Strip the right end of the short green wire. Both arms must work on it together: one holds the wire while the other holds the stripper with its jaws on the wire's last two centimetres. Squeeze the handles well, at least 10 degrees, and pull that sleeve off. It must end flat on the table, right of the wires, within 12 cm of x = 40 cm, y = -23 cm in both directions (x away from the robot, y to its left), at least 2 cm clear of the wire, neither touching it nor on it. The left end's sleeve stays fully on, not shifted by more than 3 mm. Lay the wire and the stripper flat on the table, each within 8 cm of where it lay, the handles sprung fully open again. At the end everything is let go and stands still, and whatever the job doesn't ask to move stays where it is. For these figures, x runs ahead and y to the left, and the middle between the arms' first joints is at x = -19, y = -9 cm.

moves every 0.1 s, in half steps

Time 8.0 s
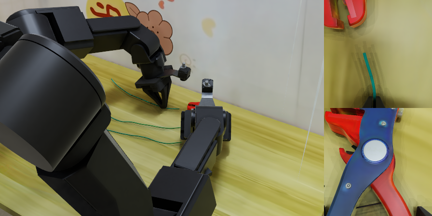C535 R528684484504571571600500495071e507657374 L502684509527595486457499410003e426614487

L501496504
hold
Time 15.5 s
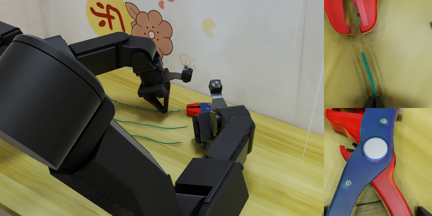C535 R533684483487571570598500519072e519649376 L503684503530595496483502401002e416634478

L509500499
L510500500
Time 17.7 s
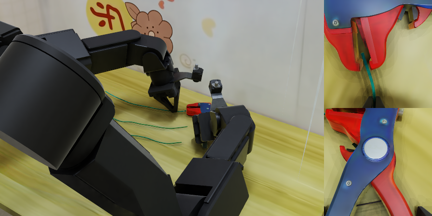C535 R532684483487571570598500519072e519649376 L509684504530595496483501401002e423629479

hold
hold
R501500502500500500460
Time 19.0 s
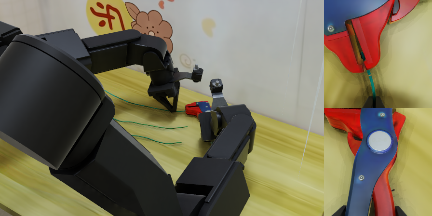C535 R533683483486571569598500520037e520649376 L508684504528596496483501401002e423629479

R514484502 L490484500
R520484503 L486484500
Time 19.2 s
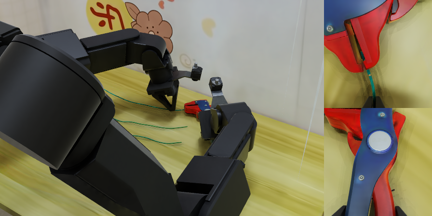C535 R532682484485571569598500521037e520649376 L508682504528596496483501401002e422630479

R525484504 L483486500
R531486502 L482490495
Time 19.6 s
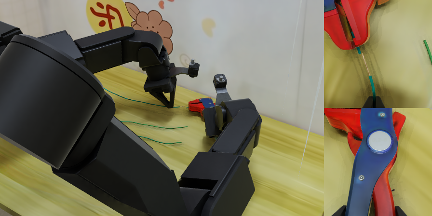C535 R535681484486572568598500520037e521647377 L507680503530595496483501401002e419632479

R510492500 L488506504e486500508
R510492500 L484506509
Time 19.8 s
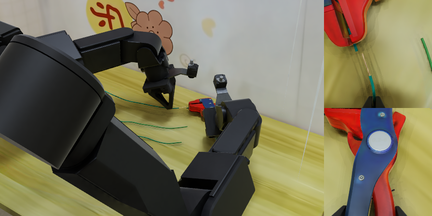C535 R535681484486572568598500520037e521647377 L506680503530595495483500401002e419632479

R510492500 L490502507
R511492502 L490502507
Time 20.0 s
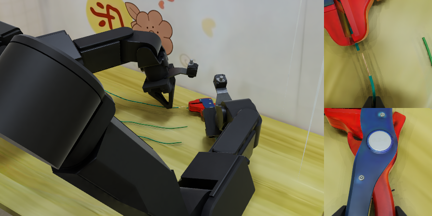C535 R535681484486572568598500520037e522647377 L506680503530595496483501401002e419632480

R511492502 L492504506
R508492501 L494504502
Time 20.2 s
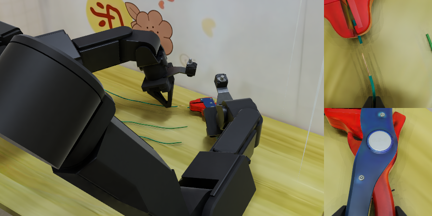C535 R536680484486571569598499520037e522647377 L505680504530595496483502401002e418632480

R506494501 L498504497
L498504497
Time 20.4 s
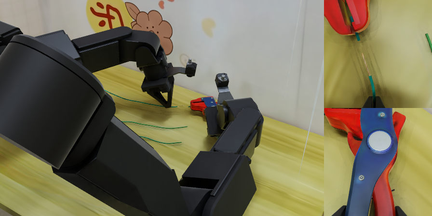C535 R536680484487571569598499520037e522647377 L505680504530595496483501401002e418632480

hold
hold
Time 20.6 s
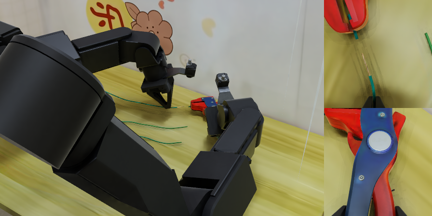C535 R536680484487571569598499520037e522647377 L505680503530595496483501401002e418632480

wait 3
R494500485500512500490 L498490501
R488500469500524500490 L497482502
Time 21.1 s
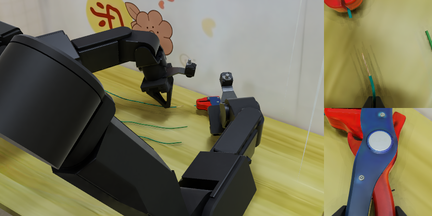C535 R539679483493572570599499511037e520649375 L504680504530595496483502401002e417632480

R459502446501536502490 L492476503499510498498
R443508430501546502490 L486476505497522500498
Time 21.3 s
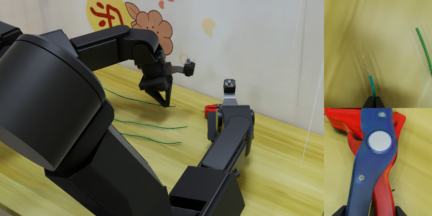C535 R540681475506574568600499493037e513654369 L503678502530595493477500403002e417631481

R427492434508548501490 L483482517500530500498
R428480440508548501490 L485482528500536500498
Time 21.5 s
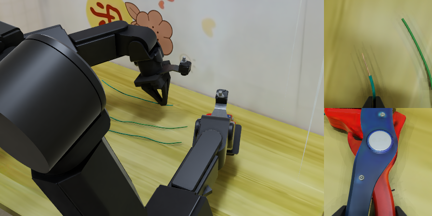C535 R535682467519573565596498474037e502661363 L502677502530595488463500407002e417628483

R437478439508550501490 L478500528500536503498
R445480436507550500490 L472518527499534506498
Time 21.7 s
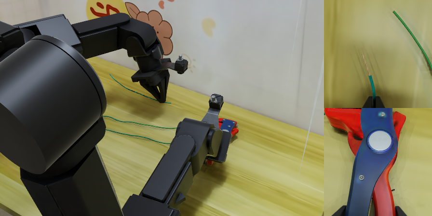C535 R532681461533572561589497455037e490665360 L501677503529594484449501414002e418622486

R444488442507544503490 L476536522499516508498
R449496448505538504490 L483540522500500507498
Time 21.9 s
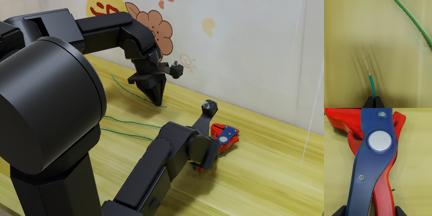C535 R528681454543571555580498441037e480668358 L498681505527595482445500416002e420619488

R464508469504522502490 L493530507
R474520487504506502490e485502479 L498520504
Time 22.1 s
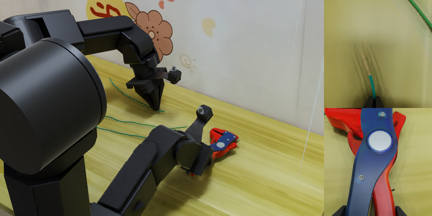C535 R526681452546571554576500435037e474668357 L497684506526595482445499416002e420618488

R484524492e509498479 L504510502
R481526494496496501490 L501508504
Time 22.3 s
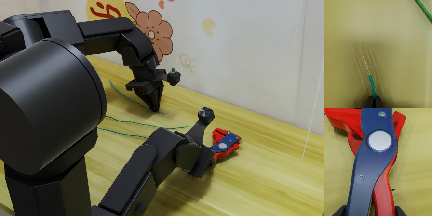C535 R527681451548569554575500434037e475668356 L497685506527595482445499416002e420618488

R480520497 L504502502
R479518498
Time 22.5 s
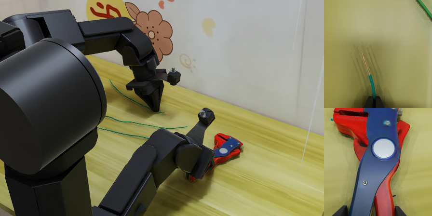C535 R527682451548569554575500433036e476668355 L497685506527595482445500416002e420618488

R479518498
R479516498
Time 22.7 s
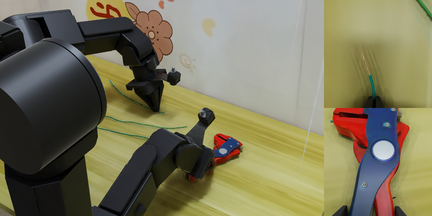C535 R526682451548569554575500434036e476668355 L497685506527595482445500416002e420618488

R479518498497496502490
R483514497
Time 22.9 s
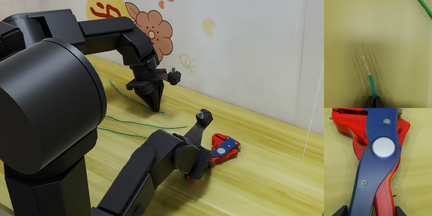C535 R525683451547570554575500434036e475668355 L497685506526595482446499416002e421617488

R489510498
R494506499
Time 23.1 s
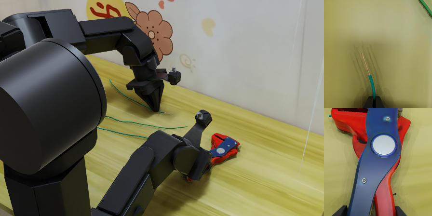C535 R525683451547570554575500434037e475668355 L497685506526595482446499416002e421617488

R494506499
R494506499
R496506498
R498506497
R498506497 L503502498
R498506497
R496506498
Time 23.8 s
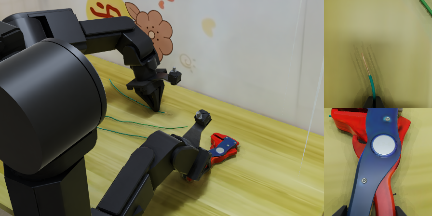C535 R525683451547570554576500435036e475668355 L497685507526595482446499416002e421617488

R498506497
R499504498
R498506497
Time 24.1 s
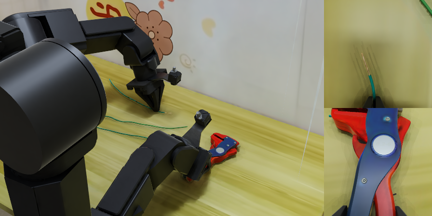C535 R525683451547570554576500435037e475668354 L497685507526595482446499416002e421617488

R499504498498500501538 L502500499501500502514
R499504498498500501538 L502500499501500502510
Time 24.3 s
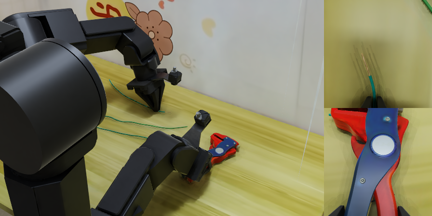C535 R524684451546570554576500435051e475668354 L498685507526595483446499416008e421617488

R499504498498500501533 L502500496500500500507
R505494504502500499512 L501500494
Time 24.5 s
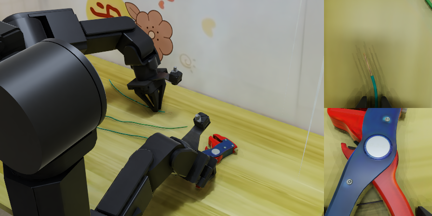C535 R524685450546571553576500435072e475668354 L498685507526595483447500415012e422617488

R503492505 L501500494
R503492505 L499502496
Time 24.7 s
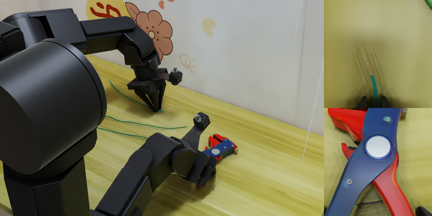C535 R524685450546571553576500435072e475668354 L498685507525595484447500415012e422617488

R503492505 L499502496
R503494505 L499502496
R503492505 L498504497
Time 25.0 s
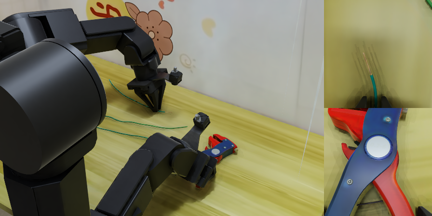C535 R524685450546571553576500435072e475668354 L497685507525595484447500415012e422617488

R503494505 L498504497
R502496503 L498504497
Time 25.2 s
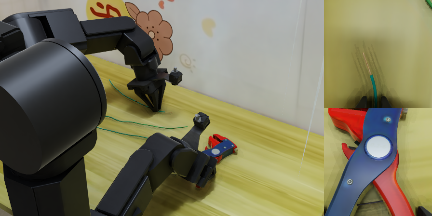C535 R524685450546571553576500435072e475668354 L497685507525595484446500416012e422617488

R504496502 L498504497
R504496502 L499504498
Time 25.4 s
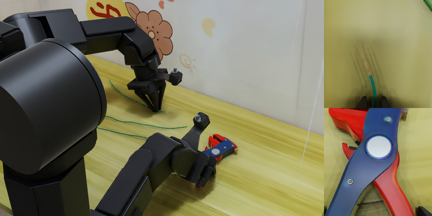C535 R524684451546571554576500435073e475668354 L497685507525595484446500416012e422617488

R504496502 L497504500
R501496502 L497504500
R503496500
R503496500 L497504500
R503496500 L497504500
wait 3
R500498500500500500460
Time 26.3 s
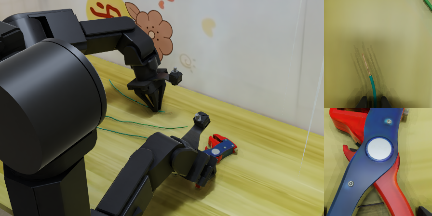C535 R524684451546571554576500435066e475668354 L497685507525595484447500416012e421617488

R500498500500500500460
R500498500500502500460
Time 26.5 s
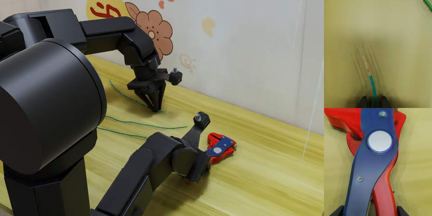C535 R524684451546571554576500435038e475668354 L497685507525595483447500416012e421617488

R500498500500500500461
R502498499500500500464
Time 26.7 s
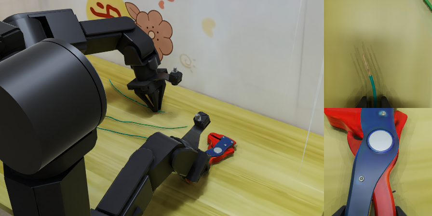C535 R524684451546571554576500435037e475668354 L497685507525595483447500416012e421617488

R502498499500500500464
R500500500500500500464
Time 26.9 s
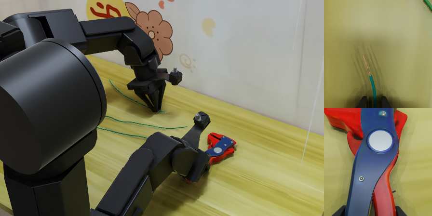C535 R524684451546571554576500435037e475668354 L497685507525595483447500416012e421617488

R501486502 L497476500
R502472503 L497452502
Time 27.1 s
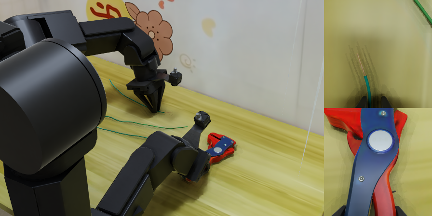C535 R524684451546571553576500435037e475668354 L497685505523596482446497416012e421618488

R511462519502486499490 L494426516
R518450536503474498490 L492400537505498494500
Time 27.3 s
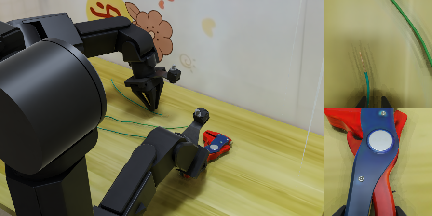C535 R523682453539574555580501441037e479668356 L495680504522595480446494416012e418621487

R542456546504464492490 L496424540507498493500
R544472555505454494490e619470506 L506458525507500493500
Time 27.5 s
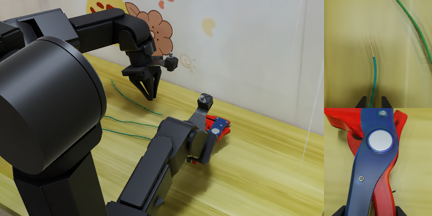C535 R526676460531570564589503454037e488666357 L494675506524595480446496416012e416621488

R546498548498452494490e622462510 L505474518507500495500
R544514545494452495490 L505474518506500498500
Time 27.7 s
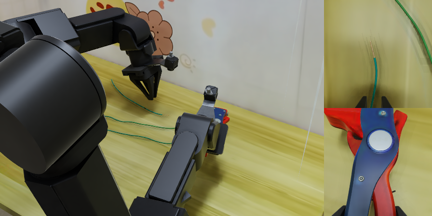C535 R529675465519570569596501473037e500662358 L495675506525595480446497416012e416621488

R542512549496454498490 L503478518e498478514
R541510552496454498490 L504478519e498476514
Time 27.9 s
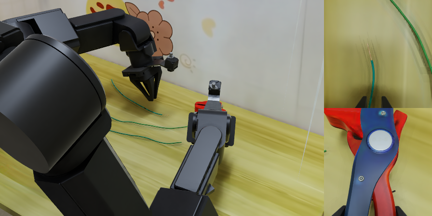C535 R531675471506569572600501491037e510657362 L494675505524595480446496416012e416620489

R546512548494456499490 L500478524507500500500
R546516548494456499490 L507476517
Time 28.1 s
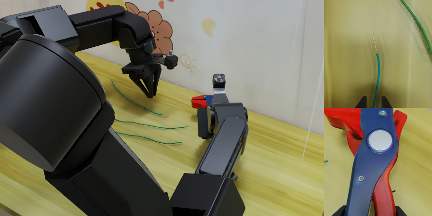C535 R534675477493569572599500510037e519651367 L494673507524595482446498416012e416619489

R548518547494456499490 L506488508
R547520545493456500490
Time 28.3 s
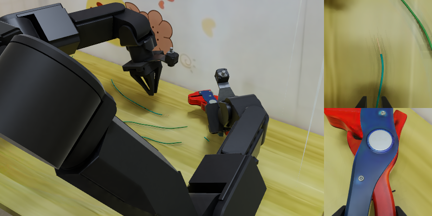C535 R536674483479568570596499529037e527642375 L495672508525595482446498416012e416618490

R547530538493466500490
R545540529490474500490
